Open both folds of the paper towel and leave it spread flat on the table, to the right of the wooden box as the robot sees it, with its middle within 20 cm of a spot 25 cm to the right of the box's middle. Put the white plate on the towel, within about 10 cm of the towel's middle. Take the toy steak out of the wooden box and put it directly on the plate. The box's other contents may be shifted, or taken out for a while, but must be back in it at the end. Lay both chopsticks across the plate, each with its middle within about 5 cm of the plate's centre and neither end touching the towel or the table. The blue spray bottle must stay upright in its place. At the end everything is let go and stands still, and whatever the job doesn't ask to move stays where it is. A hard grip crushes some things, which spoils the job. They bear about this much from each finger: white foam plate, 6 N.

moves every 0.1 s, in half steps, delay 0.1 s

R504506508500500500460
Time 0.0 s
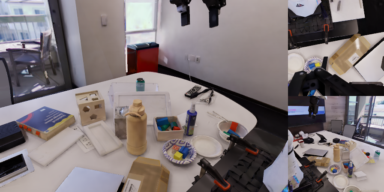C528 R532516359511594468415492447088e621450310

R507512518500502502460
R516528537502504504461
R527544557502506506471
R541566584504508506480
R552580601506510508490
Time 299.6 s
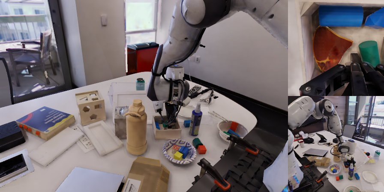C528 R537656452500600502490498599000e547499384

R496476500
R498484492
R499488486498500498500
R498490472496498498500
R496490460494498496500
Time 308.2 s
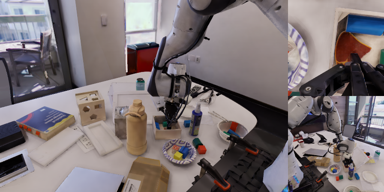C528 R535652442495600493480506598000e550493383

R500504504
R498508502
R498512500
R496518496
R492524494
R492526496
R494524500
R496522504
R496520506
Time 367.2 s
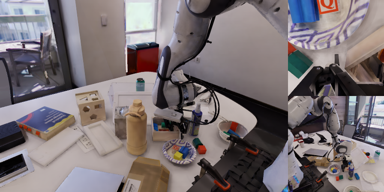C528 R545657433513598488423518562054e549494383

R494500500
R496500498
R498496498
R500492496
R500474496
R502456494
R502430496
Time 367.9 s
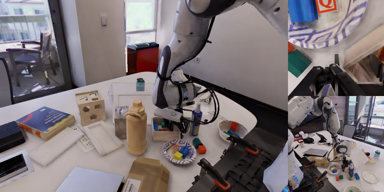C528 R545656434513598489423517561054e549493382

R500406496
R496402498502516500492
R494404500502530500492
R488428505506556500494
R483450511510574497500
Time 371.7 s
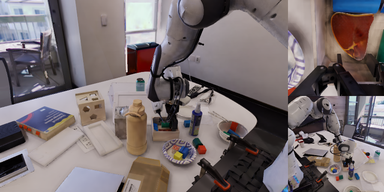C528 R540655444508599492494509599046e544498380

R498514502
R498512502
R498510502
R498508502
R498504502
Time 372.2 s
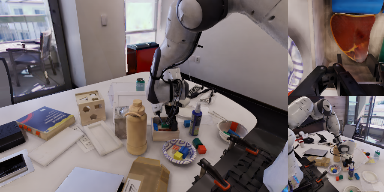C528 R540657444509599492494508599046e543500380

R500504500
hold
hold
hold
hold
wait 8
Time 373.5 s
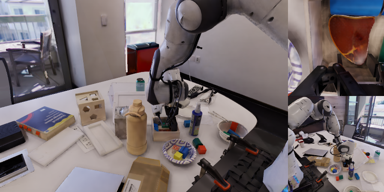C528 R540658444509599493494508599046e543501380

R498496502
R498496502
R498496502
R498494502500496502500
R496494502498492502500
R494494500498486504500
R494494500498480504500
R494494500498476506500
R492494500498476506500
R494494500496474506500
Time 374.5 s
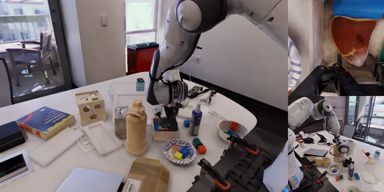C528 R539658444509599493487508599046e543501380

R494494498496474506500
R494494498496474506500
R494494496496474508500
R494496496496474508500
R496496496496478506500
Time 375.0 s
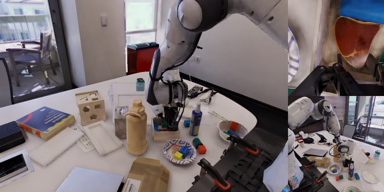C528 R538658444508600494475508596046e543501381

R498496494496482506500
R498496494496486504500
R500496494496488504500
R500496494496490502500
R500496494496492502500
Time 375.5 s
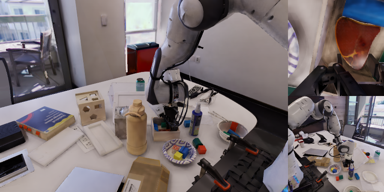C528 R537658444506600493469508595046e545500382

R500496494498494502488
R502496494498496502488
R502496494498498502490
R502496494500500500491
R502496494500500500491
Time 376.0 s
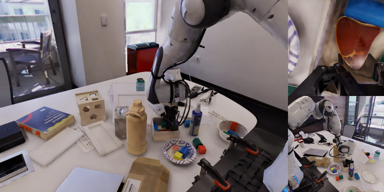C528 R537658444505600492465509593044e546500383

R502496496
R502496498
R502496500
R502496502
R502496502
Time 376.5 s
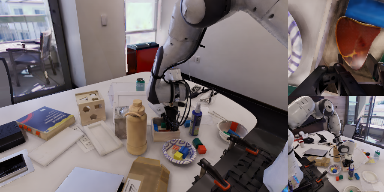C528 R537658443505600492465509593044e547499383

hold
hold
hold
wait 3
R502496502
R502492502
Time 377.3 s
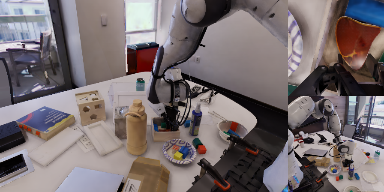C528 R537658443505600492465509593044e547499383

R502486500
R502476498
R502468496
R502454496
R502444496
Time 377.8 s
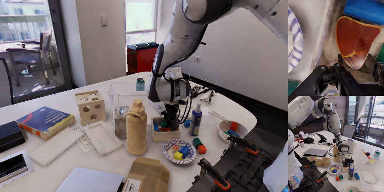C528 R537655444505600494465508593044e547496382

R502430494
R502418492
R501416490494504500490
R501416488494504500490
R499432488494506498490
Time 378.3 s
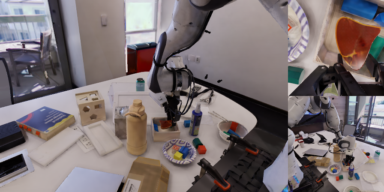C528 R538643445505600495464507593044e548488378

R499448488496506498490
R499470488496506498490
R499486488496504498490
R501494490496504498490
R500498494496504498490
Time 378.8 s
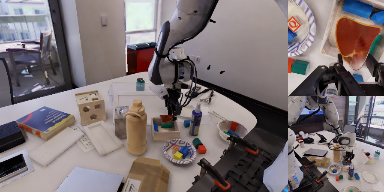C528 R538635445505600494464507593044e550482375

R500496496496506498490
R498496498
R496496500
R494496502
R494498504
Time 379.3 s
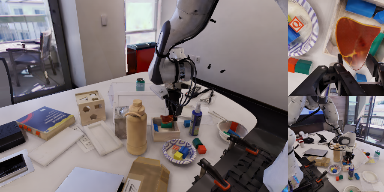C528 R538635443506600492466509593044e550482374

R494500504
R496502504
R498502504
R500504502
R502504502
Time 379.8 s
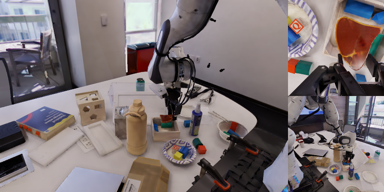C528 R538634444505600492466509594044e551481375

R502504502
R502504502
R509502512
R515500523502498500490
R531494550504498502490
R544488574
R564486603506498504490
R577484622506496504490
R583494630504496504490
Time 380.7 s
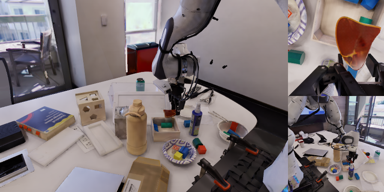C528 R544631454506600495468506594044e553482378

R586506631504494504490
R583526630504494504490
R583542628504494504490
R579558624502494504490
R575568620502494504490
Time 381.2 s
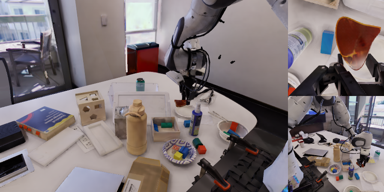C528 R562630477505600499469503595044e561488389

R562578609502492504490
R552586597502492504490
R534594576502492506490
R519600561500494506490
R508596544500494506490
